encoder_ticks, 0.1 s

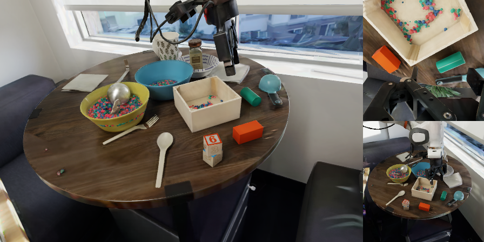R joints 4 33 -29 -87 2 125 41, 677 -277 109, 4 -26 -96, 88 47 -9, 74. Camera 237 -578 362, 51 60 -61, 71 -70 -10
2097,2421,1723,1055,2070,3470,2512,74

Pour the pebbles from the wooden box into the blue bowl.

2199,2352,1655,927,1993,3505,2714,74
